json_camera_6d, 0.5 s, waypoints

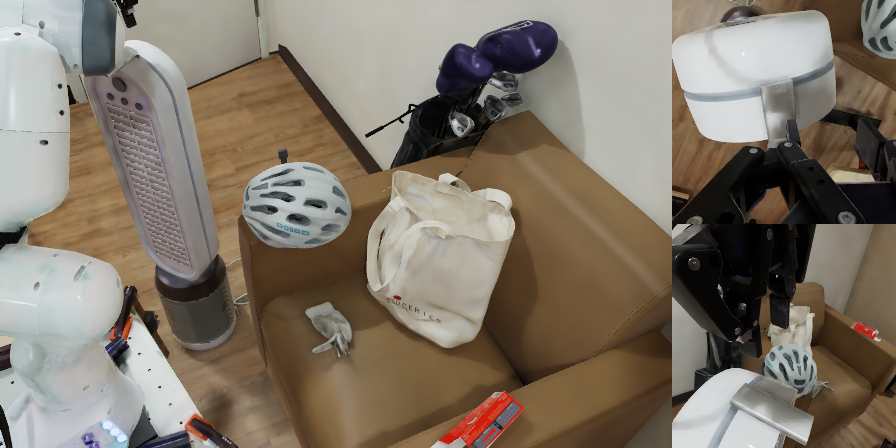R -428 -410 1209, 12 76 64, 79 32 -52, 46. Camera 1050, 0 -68 -73
{"arm": {"position": [-0.428, -0.410, 1.209], "rotation": [0.600, -0.565, 0.566, 0.792, 0.318, -0.522], "gripper": 0.046}}

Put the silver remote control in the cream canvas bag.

{"arm": {"position": [-0.433, -0.409, 1.234], "rotation": [0.511, -0.503, 0.697, 0.857, 0.359, -0.369], "gripper": 0.046}}
